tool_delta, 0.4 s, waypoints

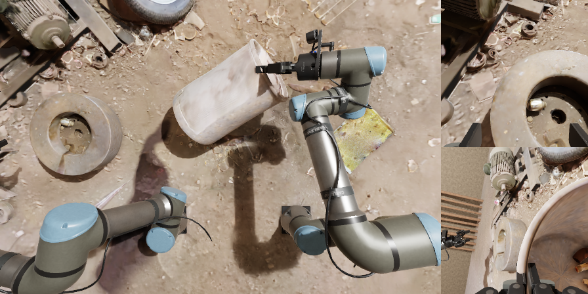R 94 739 185, -93 36 5, 37 91 21, 7. L -826 782 -22, 27 82 50, 89 -3 -45, 87. Camera 1110, -4 100 -8, 100 4 0

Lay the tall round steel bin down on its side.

R526587456523500514493 L500500500500500500500
